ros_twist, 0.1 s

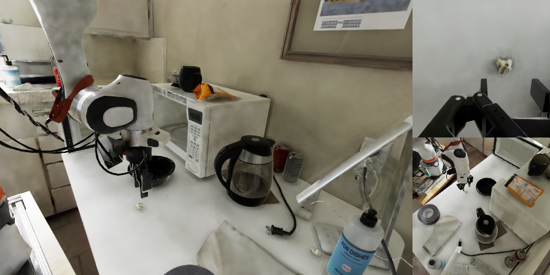R 341 5 72, 1 0 -100, 23 97 1, 56. Camera 69 -478 483, 70 60 -39, 67 -74 7

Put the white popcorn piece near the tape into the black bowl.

twist: {linear: {x: 0.005, y: 0.004, z: -0.003}, angular: {x: 0.00, y: 0.00, z: 0.00}}
gripper: {position: 0.056}
